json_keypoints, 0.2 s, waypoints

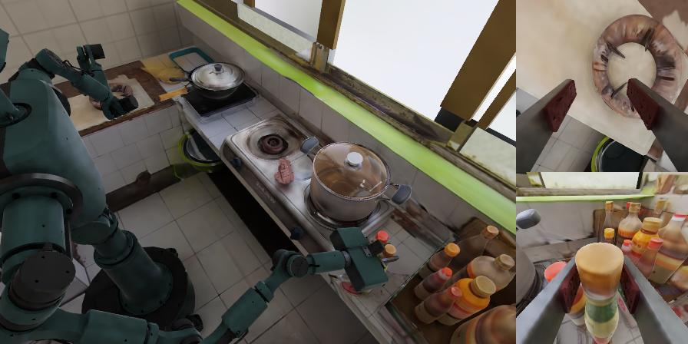R 720 -548 251, 94 -20 -27, -21 -98 -1, 30. L 92 844 140, -11 41 -91, 72 66 21, 48. Camera 252 -697 963, 30 59 -75, 89 -46 -1
{"right": {"points": [607.1, -524.5, 283.1, 725.3, -524.1, 250.7, 714.9, -572.6, 250.4]}, "left": {"points": [105.2, 794.6, 249.2, 116.8, 866.4, 147.8, 67.7, 821.2, 133.2]}}

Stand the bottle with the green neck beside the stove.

{"right": {"points": [607.0, -524.9, 283.0, 727.9, -510.5, 250.8, 712.7, -585.0, 250.2]}, "left": {"points": [105.2, 794.6, 249.1, 116.6, 866.3, 147.7, 67.8, 821.4, 133.2]}}
